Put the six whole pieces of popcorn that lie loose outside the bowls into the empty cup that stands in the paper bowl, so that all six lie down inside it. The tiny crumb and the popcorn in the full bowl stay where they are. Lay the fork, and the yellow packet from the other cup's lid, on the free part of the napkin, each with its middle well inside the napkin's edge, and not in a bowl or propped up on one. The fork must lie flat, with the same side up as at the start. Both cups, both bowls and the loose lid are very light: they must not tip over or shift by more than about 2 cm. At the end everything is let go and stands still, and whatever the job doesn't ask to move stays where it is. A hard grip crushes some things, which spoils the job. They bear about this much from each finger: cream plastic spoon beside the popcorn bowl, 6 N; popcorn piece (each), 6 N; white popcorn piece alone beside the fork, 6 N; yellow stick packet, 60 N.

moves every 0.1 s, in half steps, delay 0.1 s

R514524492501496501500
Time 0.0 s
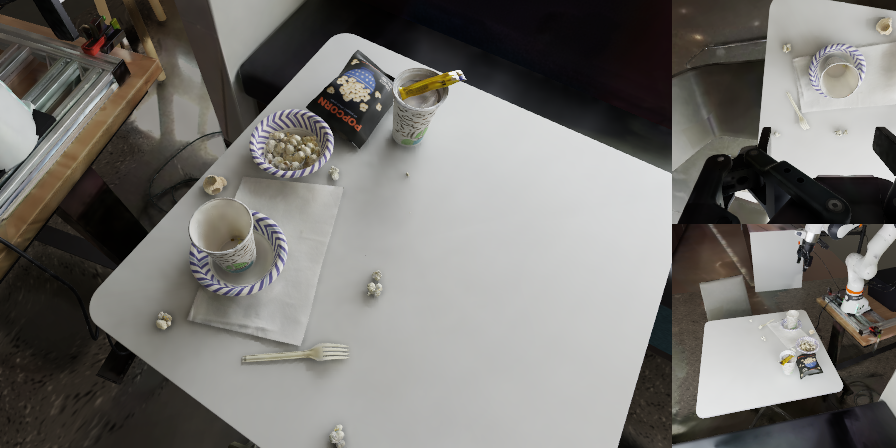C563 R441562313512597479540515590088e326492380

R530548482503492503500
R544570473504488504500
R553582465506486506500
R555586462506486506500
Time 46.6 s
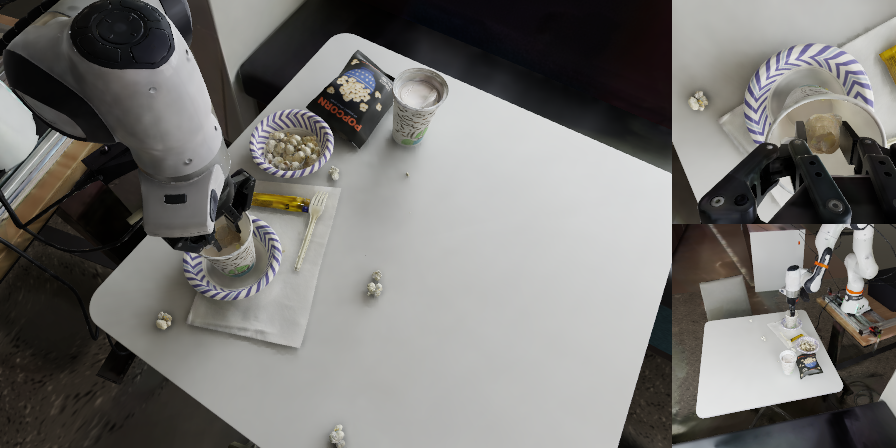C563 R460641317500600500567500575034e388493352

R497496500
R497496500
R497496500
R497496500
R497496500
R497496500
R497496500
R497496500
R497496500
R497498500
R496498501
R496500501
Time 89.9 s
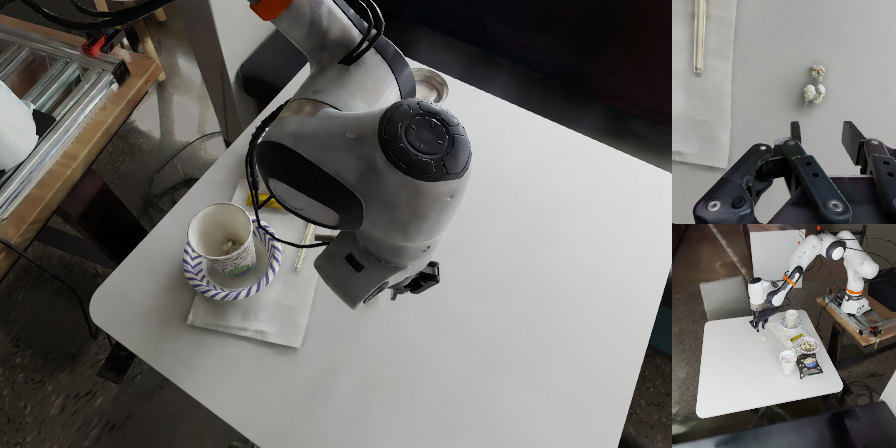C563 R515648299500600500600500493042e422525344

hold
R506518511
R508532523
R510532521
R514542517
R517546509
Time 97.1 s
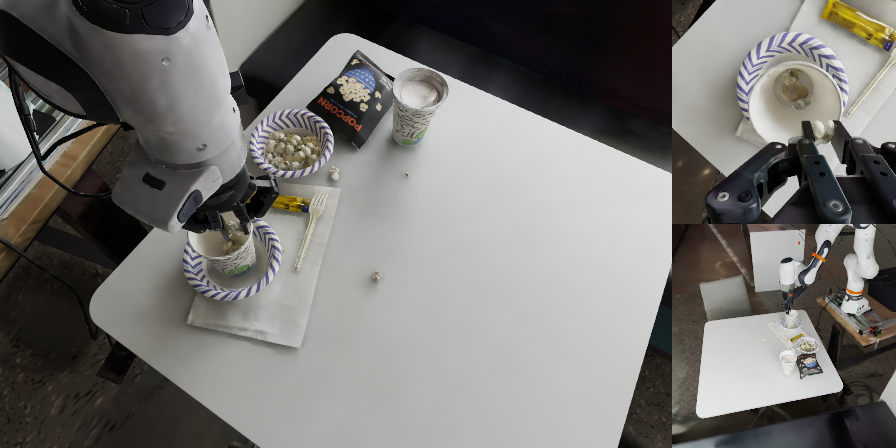C563 R466630314498600503595501531023e385491354

R480536500494494497500
R492532497494496497500
R500530494494496497500
R501526493494496497500
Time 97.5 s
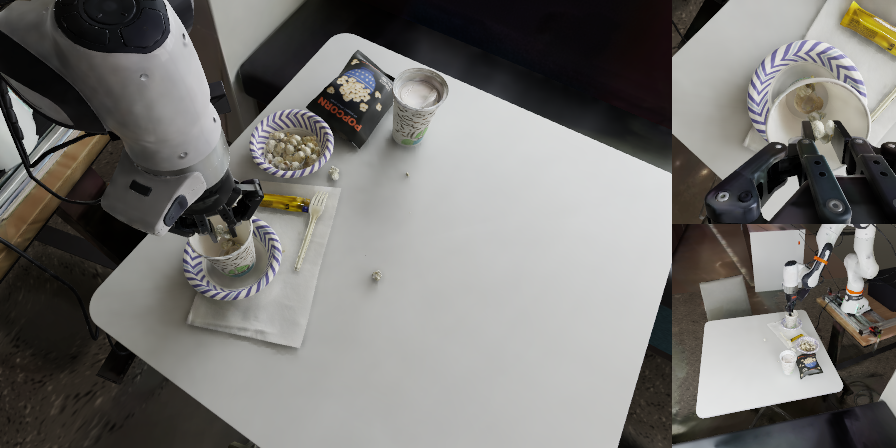C563 R461635315499600502594500533023e385491354

R503526494
R503524497
R503524497
R503524497
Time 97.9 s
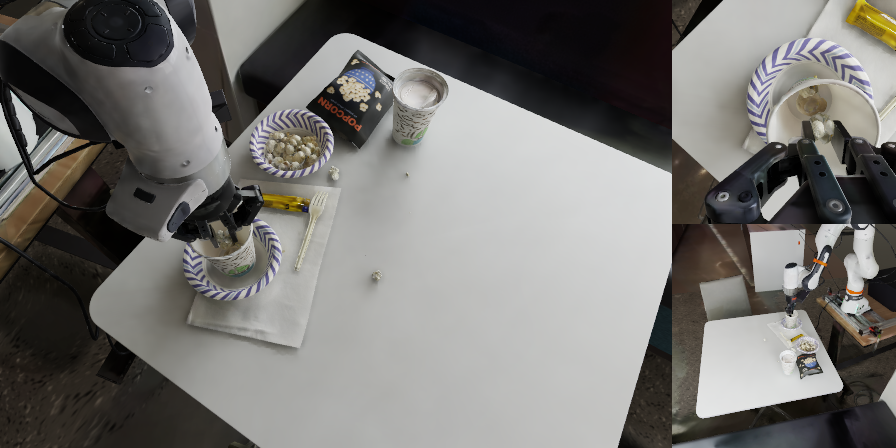C563 R461638315499600501594501533023e387492353

R504520499
R504514499
R506510500
R506506500
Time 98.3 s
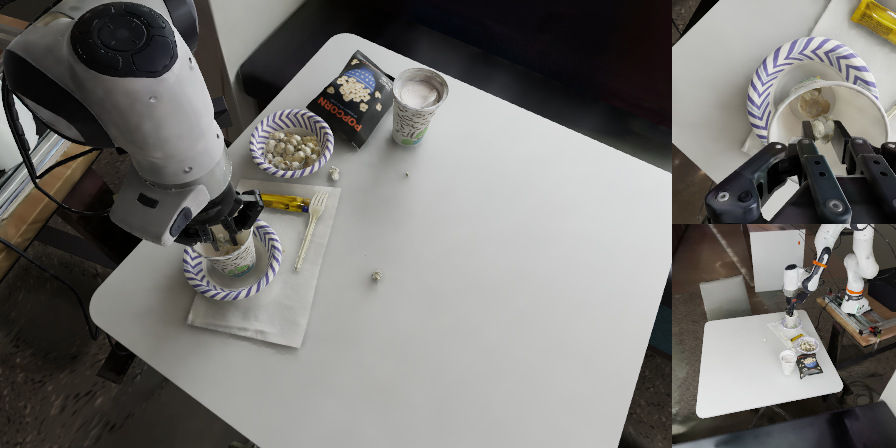C563 R461640315499600501594501534023e388493352

R506504500
R504504501
hold
hold
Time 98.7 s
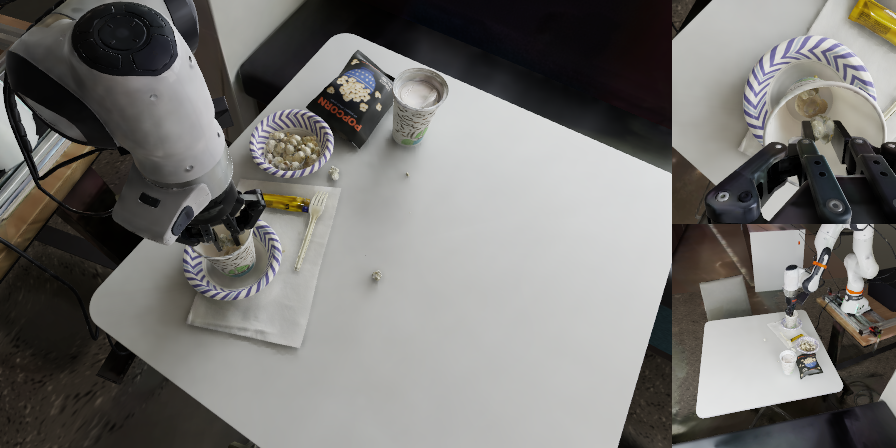C563 R462641315500600500594500534023e389493352

hold
hold
hold
R499500499500500500507
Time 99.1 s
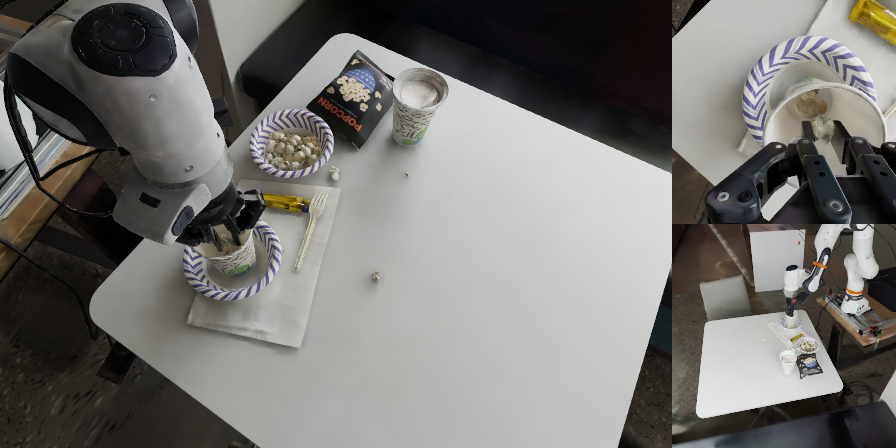C563 R462641315500600500594500534023e389493352

R499500499500500500507
R500500500500500500505
hold
hold
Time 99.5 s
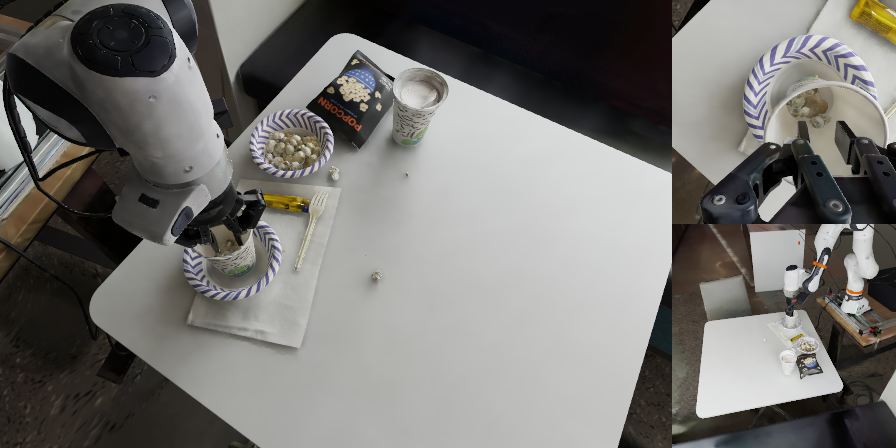C563 R462641315500600500594500534030e389493352

hold
hold
R500470500
R500442500
R521414496500496500500
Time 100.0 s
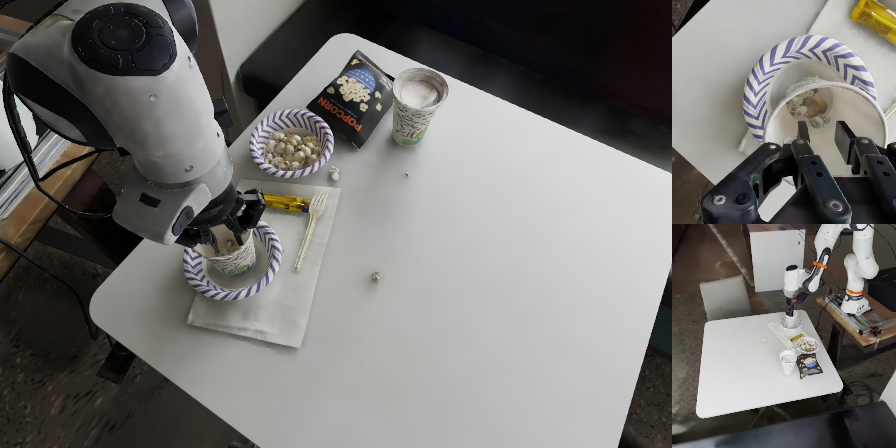C563 R462641315501600500594500535030e388493352

R542392495501494501500
R567410490501490501500
R583440491503486503500
R593474492501482504500
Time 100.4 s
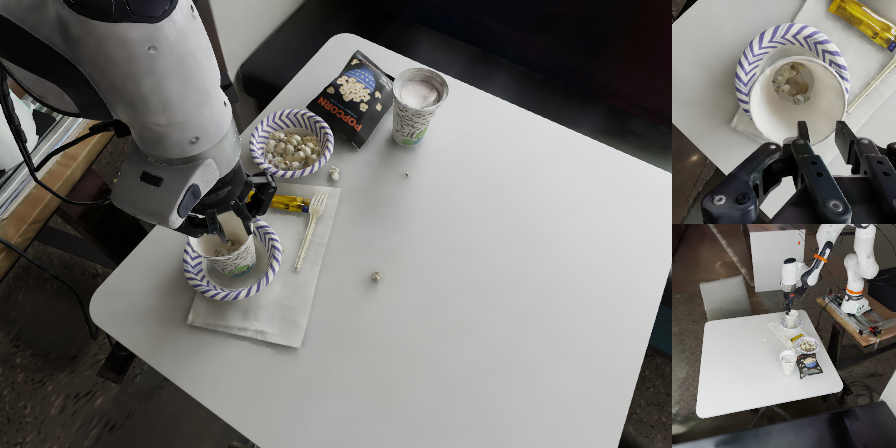C563 R468629313502600499592498539030e384491354

R571496495503486506500
R574520492501486507500
R581534491503484509500
R592540488503482506500
